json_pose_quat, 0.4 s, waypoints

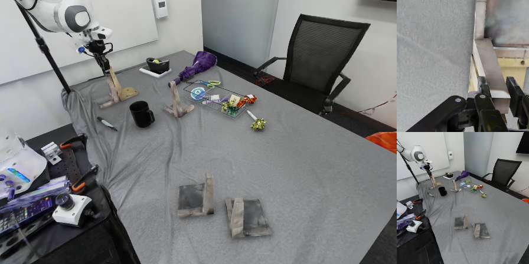R 423 339 173, -1 5 -100, -8 100 5, 23. Camera 263 -713 611, 40 62 -68, 81 -59 -6
{"arm": {"position": [0.423, 0.339, 0.173], "rotation": [0.003, 0.038, -0.999, -0.024], "gripper": 0.023}}

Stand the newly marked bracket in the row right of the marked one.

{"arm": {"position": [0.407, 0.334, 0.190], "gripper": 0.000}}
